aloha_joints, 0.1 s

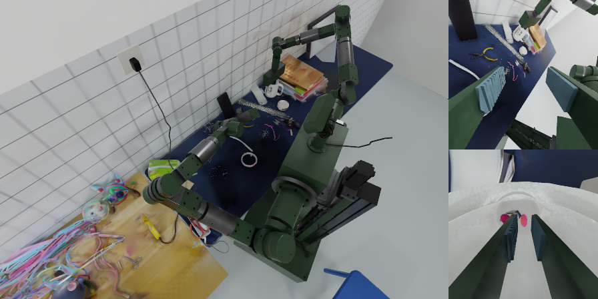R joints 37 34 -58 -95 105 69 41, 379 -593 62, -3 -10 -99, -27 -96 10, 18. L joints -40 80 16 -112 -147 16 -28, 309 -107 302, -10 -82 -56, -65 -37 66, 58. Camera 51 574 1162, 27 -45 -85, -86 -51 0
[-0.691, 1.391, 0.273, -1.957, -2.557, 0.287, -0.494, 0.67, 0.653, 0.596, -1.007, -1.652, 1.831, 1.196, 0.723, 0.21]

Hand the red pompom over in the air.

[-0.691, 1.391, 0.273, -1.957, -2.557, 0.287, -0.494, 0.67, 0.673, 0.590, -1.003, -1.650, 1.843, 1.215, 0.711, 0.22]
